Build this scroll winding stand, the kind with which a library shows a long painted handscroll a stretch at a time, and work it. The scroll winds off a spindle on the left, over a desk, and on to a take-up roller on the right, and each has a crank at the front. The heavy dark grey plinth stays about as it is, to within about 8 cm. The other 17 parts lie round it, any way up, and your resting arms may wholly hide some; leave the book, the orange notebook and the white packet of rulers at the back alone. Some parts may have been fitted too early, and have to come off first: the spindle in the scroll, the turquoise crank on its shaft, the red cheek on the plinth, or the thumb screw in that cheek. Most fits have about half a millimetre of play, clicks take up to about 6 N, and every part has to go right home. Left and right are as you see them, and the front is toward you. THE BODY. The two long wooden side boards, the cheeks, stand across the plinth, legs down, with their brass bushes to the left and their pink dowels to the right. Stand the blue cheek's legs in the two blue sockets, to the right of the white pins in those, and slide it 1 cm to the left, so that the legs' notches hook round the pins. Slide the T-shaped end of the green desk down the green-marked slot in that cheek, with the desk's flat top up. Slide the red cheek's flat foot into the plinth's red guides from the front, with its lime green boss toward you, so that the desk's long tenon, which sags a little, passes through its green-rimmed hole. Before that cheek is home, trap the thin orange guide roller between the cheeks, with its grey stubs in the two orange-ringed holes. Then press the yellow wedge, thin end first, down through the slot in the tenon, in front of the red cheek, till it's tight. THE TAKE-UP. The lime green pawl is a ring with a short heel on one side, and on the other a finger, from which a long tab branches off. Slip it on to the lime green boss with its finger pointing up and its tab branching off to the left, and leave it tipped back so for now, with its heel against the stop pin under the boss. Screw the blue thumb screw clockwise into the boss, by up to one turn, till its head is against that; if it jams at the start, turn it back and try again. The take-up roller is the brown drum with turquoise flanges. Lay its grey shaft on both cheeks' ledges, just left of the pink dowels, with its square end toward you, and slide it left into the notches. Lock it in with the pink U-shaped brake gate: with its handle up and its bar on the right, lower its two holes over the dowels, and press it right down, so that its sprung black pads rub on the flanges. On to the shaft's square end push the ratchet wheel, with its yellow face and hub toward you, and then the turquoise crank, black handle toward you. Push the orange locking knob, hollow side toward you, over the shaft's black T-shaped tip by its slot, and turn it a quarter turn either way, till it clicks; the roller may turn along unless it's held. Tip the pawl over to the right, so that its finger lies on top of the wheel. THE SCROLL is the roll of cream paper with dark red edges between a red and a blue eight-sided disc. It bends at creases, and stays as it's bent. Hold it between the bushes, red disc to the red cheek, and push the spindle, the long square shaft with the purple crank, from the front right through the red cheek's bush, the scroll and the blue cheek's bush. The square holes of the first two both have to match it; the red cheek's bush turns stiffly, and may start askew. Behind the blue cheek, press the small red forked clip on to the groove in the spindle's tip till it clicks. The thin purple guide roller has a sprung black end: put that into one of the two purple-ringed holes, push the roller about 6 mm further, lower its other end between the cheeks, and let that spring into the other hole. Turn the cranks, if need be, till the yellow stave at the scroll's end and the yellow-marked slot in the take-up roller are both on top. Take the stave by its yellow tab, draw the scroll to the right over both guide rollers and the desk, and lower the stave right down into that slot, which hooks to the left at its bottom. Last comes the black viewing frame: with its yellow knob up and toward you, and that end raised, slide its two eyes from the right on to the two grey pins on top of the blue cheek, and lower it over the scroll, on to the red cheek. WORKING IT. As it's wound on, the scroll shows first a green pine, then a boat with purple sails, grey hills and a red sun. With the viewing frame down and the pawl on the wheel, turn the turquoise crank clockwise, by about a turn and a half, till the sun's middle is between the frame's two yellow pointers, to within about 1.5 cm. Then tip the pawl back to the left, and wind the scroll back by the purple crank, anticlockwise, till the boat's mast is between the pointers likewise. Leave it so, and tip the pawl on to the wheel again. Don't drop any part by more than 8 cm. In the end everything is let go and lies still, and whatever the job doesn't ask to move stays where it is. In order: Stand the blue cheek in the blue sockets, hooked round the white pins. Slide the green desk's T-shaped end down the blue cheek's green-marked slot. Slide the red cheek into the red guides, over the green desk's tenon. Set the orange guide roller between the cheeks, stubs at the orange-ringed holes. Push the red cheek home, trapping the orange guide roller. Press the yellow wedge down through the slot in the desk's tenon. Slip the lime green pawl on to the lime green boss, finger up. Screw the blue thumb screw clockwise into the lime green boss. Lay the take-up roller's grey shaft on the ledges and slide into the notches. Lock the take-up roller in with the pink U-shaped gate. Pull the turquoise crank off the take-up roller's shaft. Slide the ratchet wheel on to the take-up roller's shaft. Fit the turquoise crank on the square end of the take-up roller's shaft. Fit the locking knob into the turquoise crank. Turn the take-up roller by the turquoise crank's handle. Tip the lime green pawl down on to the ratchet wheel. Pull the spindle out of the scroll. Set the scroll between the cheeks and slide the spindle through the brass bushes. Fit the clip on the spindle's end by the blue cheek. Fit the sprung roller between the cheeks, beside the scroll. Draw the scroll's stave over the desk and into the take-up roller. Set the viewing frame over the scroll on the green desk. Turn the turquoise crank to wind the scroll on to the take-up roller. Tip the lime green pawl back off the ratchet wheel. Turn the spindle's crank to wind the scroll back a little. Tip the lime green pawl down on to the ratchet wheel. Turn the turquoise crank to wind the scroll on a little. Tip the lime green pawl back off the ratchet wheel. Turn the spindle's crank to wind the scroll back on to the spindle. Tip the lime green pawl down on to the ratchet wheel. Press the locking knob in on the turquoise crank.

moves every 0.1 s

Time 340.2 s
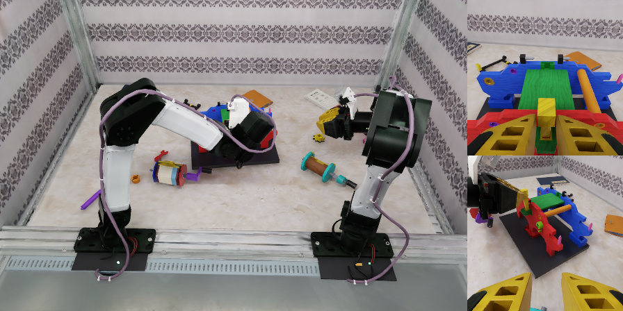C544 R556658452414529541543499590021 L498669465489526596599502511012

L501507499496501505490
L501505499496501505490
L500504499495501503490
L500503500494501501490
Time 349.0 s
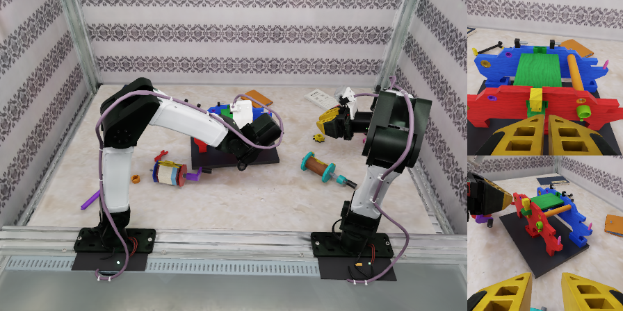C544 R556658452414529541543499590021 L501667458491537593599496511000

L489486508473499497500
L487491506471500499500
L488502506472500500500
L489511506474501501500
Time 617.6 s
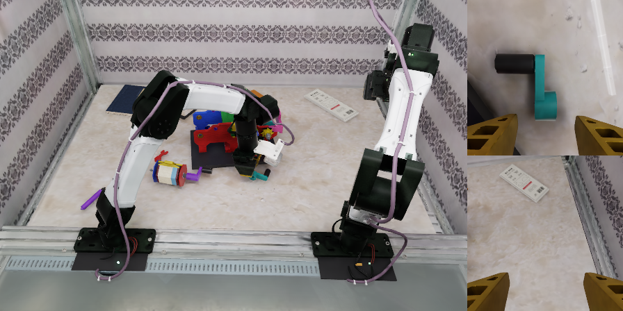C544 R592631444513570570598501481056 L512698442514599492466498406041

L515506507505499495500
L510504504504499497500
L506505502503499499500
L504506500502499500500
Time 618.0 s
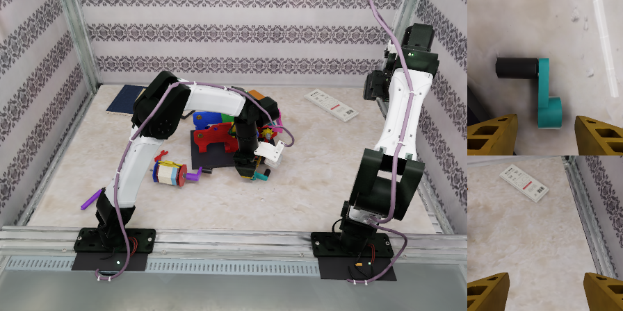C544 R592631444513570570598501481056 L512700442515599493466499406041

L504506500501500500500
L503507499
L504505499502500500500
L505503500
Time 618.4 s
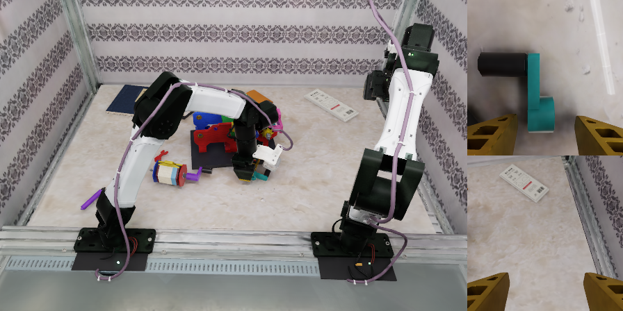C544 R592631444513570570598501481056 L510702441513599491466496406041

L508499503503500498500
L508499503503500498500
L508499503503500498500
L508499503503500498500
L508499503503500498500
L507499502
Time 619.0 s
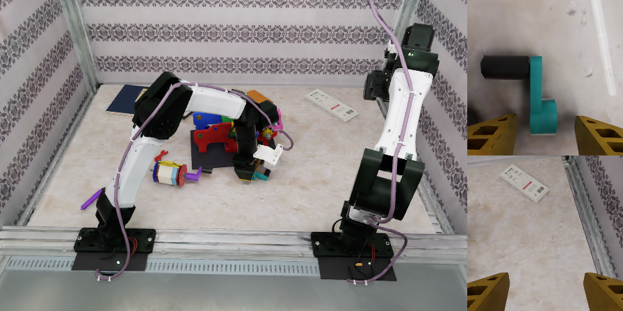C544 R592631444513570570598501481056 L511702441514599492465497406041

L505499502
L503499502
L501499503
L501499502
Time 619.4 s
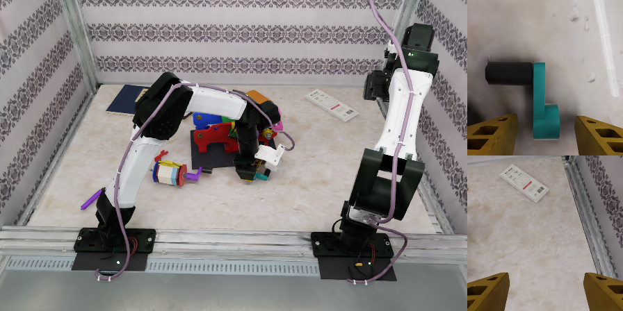C544 R592631444513570570598501481056 L512702441514599494465499406041

hold
hold
hold
L501498501
L501498501
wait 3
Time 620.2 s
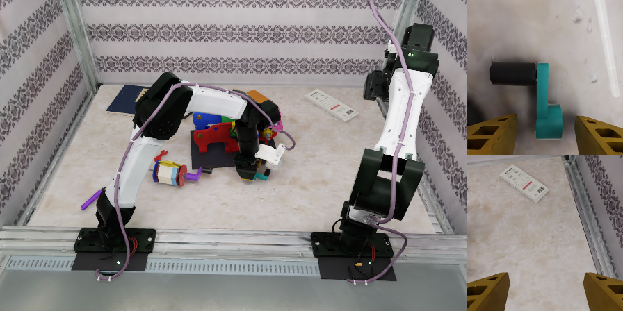C544 R592631444513570570598501481056 L512702442515599494466499406041

hold
L499500499500500500460
L499500499500500500460
L499500499499500500481
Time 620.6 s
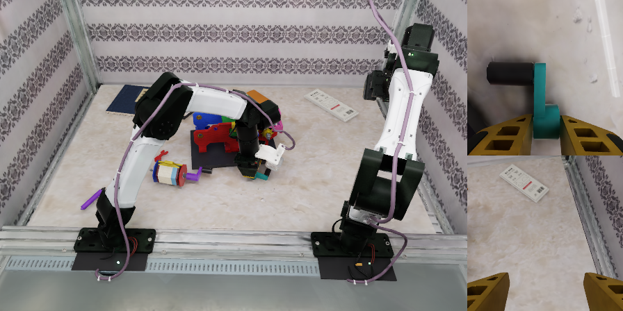C544 R592631444513570570598501481056 L512702442515599494466500406017

L499500499499500500484
L499500499500500500484
L499500499500500500484
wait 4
R500500500500500500480 L499498499
R501500500500500500480 L499495499
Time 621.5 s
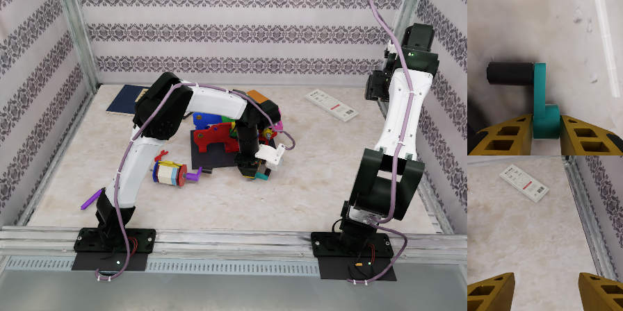C544 R592631444513570570598501481043 L512702442515599494466500406017

R500500500500500500489 L499492499
L499490499
R498504493499494496500 L499487499
R495508485498487491500 L499484499
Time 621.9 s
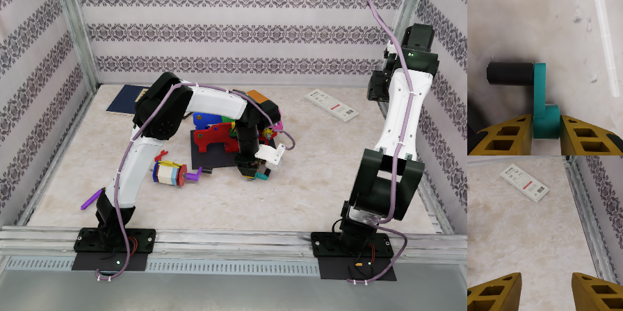C544 R592631444513570570599499483037 L512702442514599494466499406017

R489513482497481488500 L499482499
R483514483496477486500 L500479500
R478516487495475486500 L498472498499501498490
R477518488494475486500 L496464497498503495490
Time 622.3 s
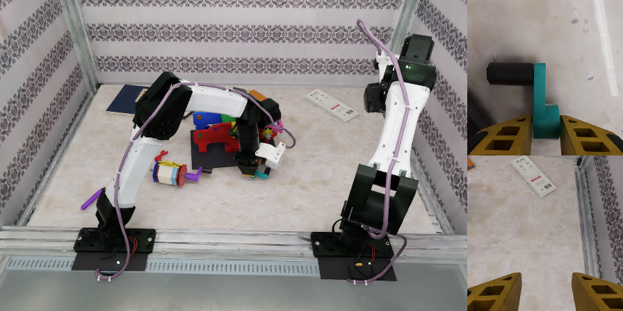C544 R588634439509569571599484502037 L512700441514599493466498406017

R476520489495475486500 L492459493496507489490
R476519488495475485500 L490453490494511483490
R477518488496476485500 L488454488493514479490
R478517489496476484500 L488460487492515477490
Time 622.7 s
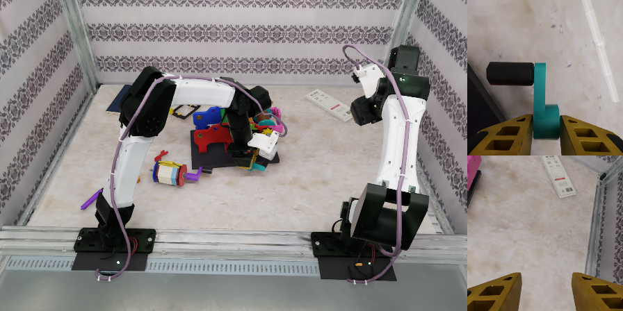C544 R580639436500570571591471528037 L509690440525596488459499409017

R481518488496478483500 L494467485491517477490
R483518488497479483500 L500469485491518475490
R485518488498480483500 L508469486491518474490
R486518488498480482500 L511470486492518473490
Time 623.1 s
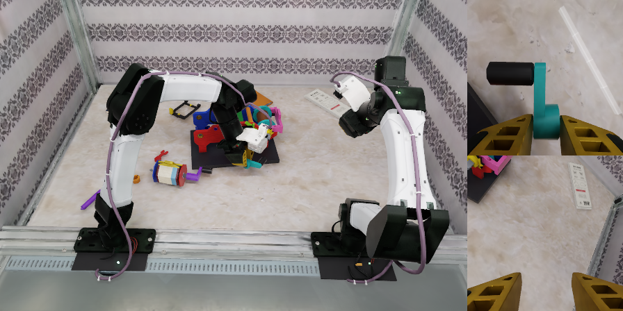C544 R572643433492570571576458550037 L507685437539588474447498415017

R486517489499480482500 L517471487492518472490
R487517490500481482500 L521472488492518471490
R488517491501482482500 L527476490492517471490
R489515491502482482500 L533480492492517471490
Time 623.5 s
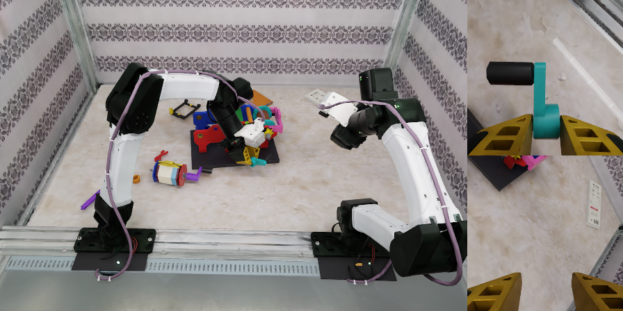C544 R565648429486572568554448566037 L512680433552576461436505424017

R490513493503482482500 L539485496491517471490
R490513494504483482500 L543487497491516471490
R490513495505483482500 L545487496491516471490
R490512496506483483500 L546486494491516471490
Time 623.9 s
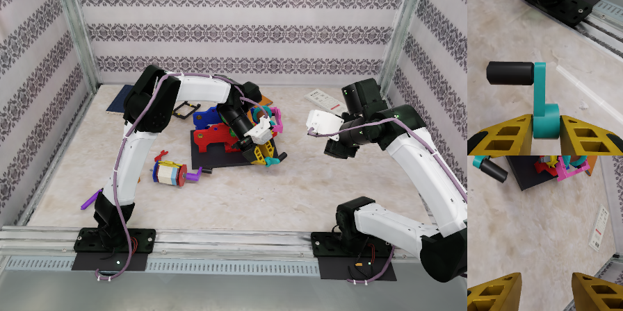C544 R558653425480573566528440575037 L523681435561560448428514432017

R491511497507484483500 L534485494493513477490
R491510498508484484500 L521486492495509483490
R490510498508484484500 L509485493496505489490
R491510499509485484500 L505486495497503492490
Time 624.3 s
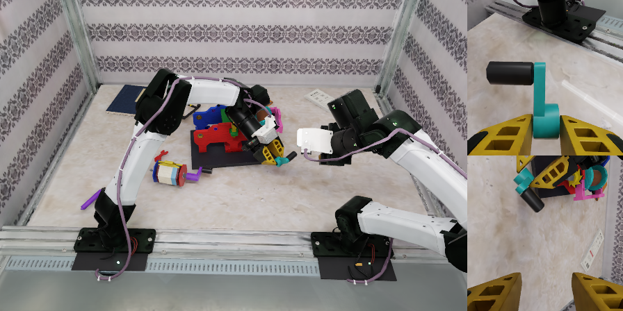C544 R552657422475573564501434575037 L529680434563552442425520436017

R489509499509484484500 L505488496497503493490
R489510500510484485500 L504489496497503494490
R489509501511484485500 L504491497498502495490
R488509501511484485500 L501496497497501498490
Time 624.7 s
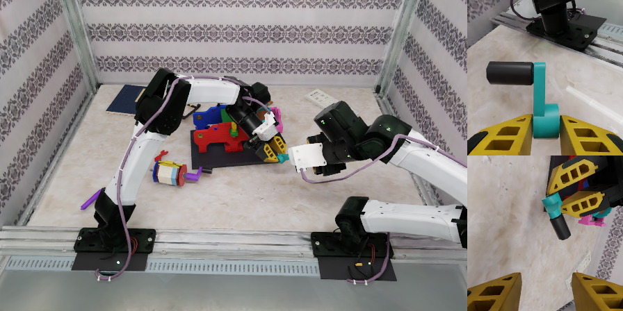C544 R547661419471572563475431568037 L531677434565547441426525438017

R487508502511483486500 L499501497
R487508504511484487500 L499502497
R491506506509489489500 L498503498
R491504507508491491500 L499502499
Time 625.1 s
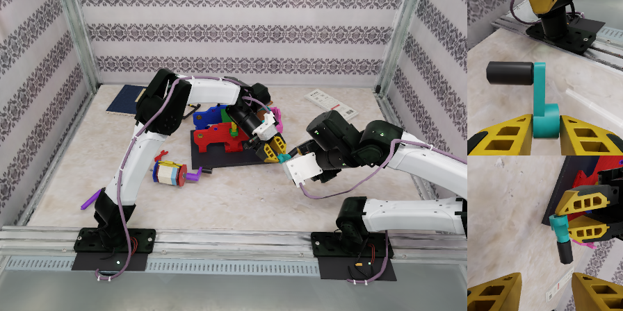C544 R543664418467571563457430556037 L531677433565546440425524438017

R491503509507493493500 L499502499
R491504509507494493500 L499502499
R492504508506495493500
R492503508505495494500
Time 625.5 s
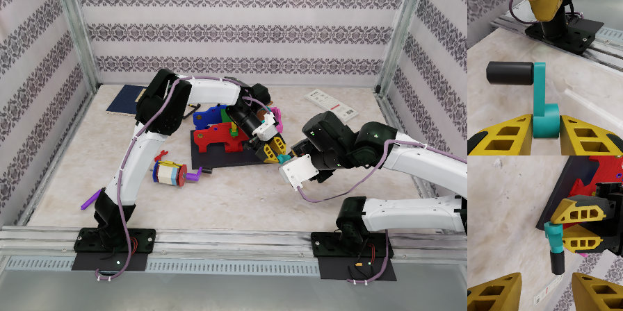C544 R540665419465569563449429550037 L531677433565546439425523438017

R492503508505496494500
R493504508505496495500
R496504506503498496500
R498503505503499497500
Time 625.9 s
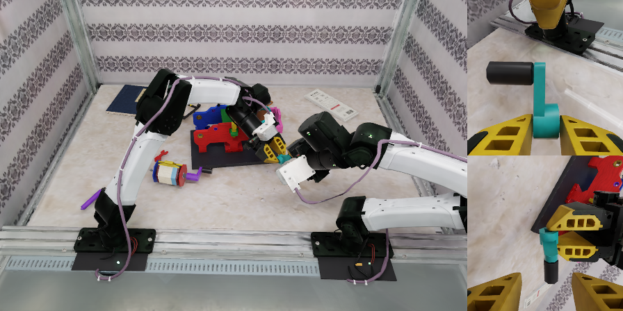C544 R537665421464568564445430545037 L531677433565546439425523438017

R500502504
R500503504
R501503503
R501503503
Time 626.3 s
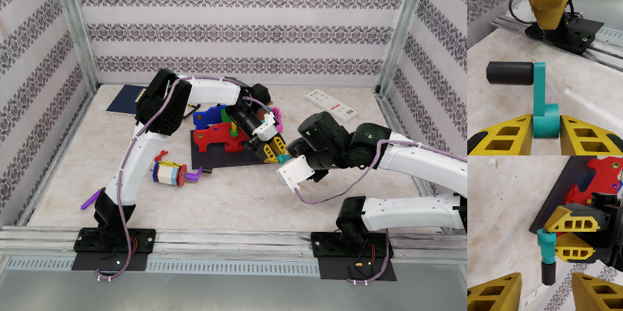C544 R537665421464568564444429544037 L531677433565546439425523438017

R502503503
R502502503
R502500502
R501499501
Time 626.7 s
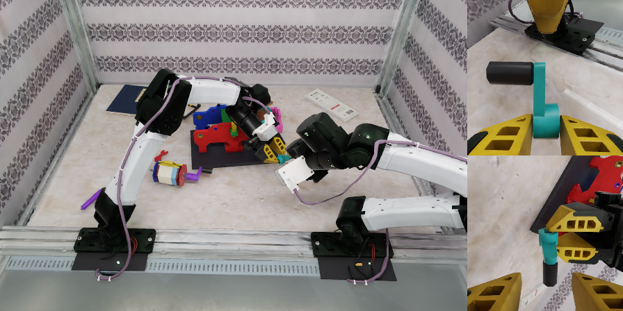C544 R537666421465568564444430544037 L530677433565546439425523438017

hold
hold
hold
hold
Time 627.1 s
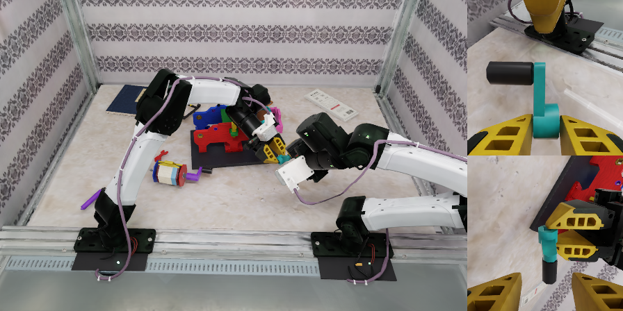C544 R537666422466568565444430544037 L530678433565546439425523438017

R487500507502496502500
R477500513504493504500
R473501514504491504500
R475504514503492505500
